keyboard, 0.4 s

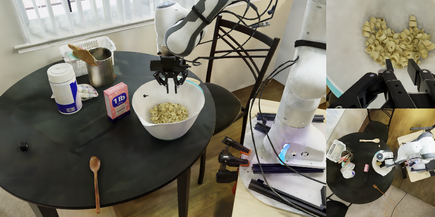R 32 669 913, 8 100 -3, -99 8 9, 28. Camera 839, 0 64 77, 100 0 0

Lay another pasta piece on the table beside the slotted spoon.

> d1 f34 s2 i1 q1
